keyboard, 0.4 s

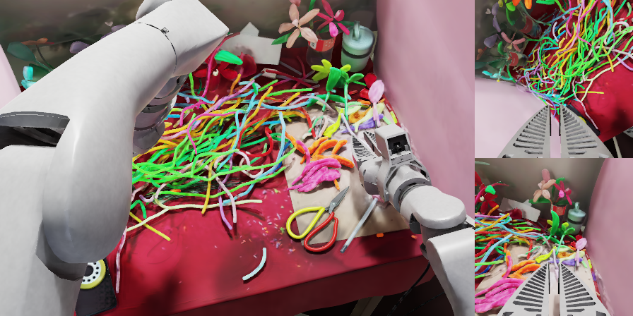R 245 978 629, -16 56 81, 96 -11 27, 17. L -201 826 516, -36 92 19, 76 40 -51, 16. Camera 1053, 0 86 51, 100 0 0

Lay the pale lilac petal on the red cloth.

R> a5 f15 w28 z2 L> x1
